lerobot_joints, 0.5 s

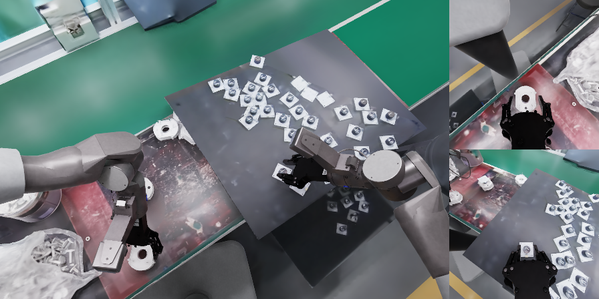R joints -54 60 38 -115 27 23 49, 315 -338 84, 41 49 -77, 77 -64 0, 33. L joints -97 5 131 -88 -21 -46 -64, 201 58 45, -54 18 -82, 33 95 -1, 69. Camera 126 -125 785, 37 -10 -93, -23 -97 1
{"right_j1.pos": -54.2, "right_j2.pos": 60.2, "right_j3.pos": 37.8, "right_j4.pos": -115.3, "right_j5.pos": 27.3, "right_j6.pos": 22.7, "right_j7.pos": 49.2, "right_grip.pos": 48, "left_j1.pos": -96.5, "left_j2.pos": 5.5, "left_j3.pos": 131.5, "left_j4.pos": -88.2, "left_j5.pos": -21.0, "left_j6.pos": -46.1, "left_j7.pos": -63.8, "left_grip.pos": 98}

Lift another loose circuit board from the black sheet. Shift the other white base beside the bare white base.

{"right_j1.pos": -53.1, "right_j2.pos": 60.7, "right_j3.pos": 34.5, "right_j4.pos": -114.1, "right_j5.pos": 27.2, "right_j6.pos": 21.3, "right_j7.pos": 47.3, "right_grip.pos": 0, "left_j1.pos": -94.5, "left_j2.pos": 4.8, "left_j3.pos": 132.0, "left_j4.pos": -86.9, "left_j5.pos": -19.6, "left_j6.pos": -45.3, "left_j7.pos": -62.9, "left_grip.pos": 42}
